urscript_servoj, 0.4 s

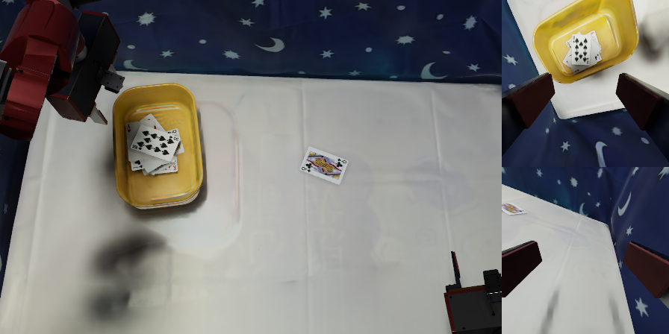R joints 57 -91 -66 -116 64 27 -75, 319 -421 99, 94 1 -35, 12 -95 29, 92. L joints -41 111 104 -77 144 62 118, 553 247 205, -3 -12 -99, -97 25 0, 68. Camera 37 -20 1186, 38 1 -93, 3 -100 0
servoj([0.9950, -1.5956, -1.1526, -2.0309, 1.1106, 0.4686, -1.3111]) # right
rq_move(1) # right
servoj([-0.7174, 1.9339, 1.8213, -1.3464, 2.5061, 1.0827, 2.0662]) # left
rq_move(66) # left

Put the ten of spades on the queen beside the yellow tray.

servoj([-0.4706, 1.9383, 1.8091, -1.1071, 2.5067, 1.0572, 2.0303]) # left
